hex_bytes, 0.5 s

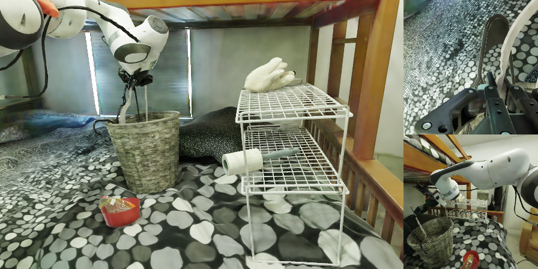R -283 145 1119, -45 61 65, 89 29 34, 11. Camera 506, -1 30 95, 100 2 0

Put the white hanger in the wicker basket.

7FB7FD805800800800FF1
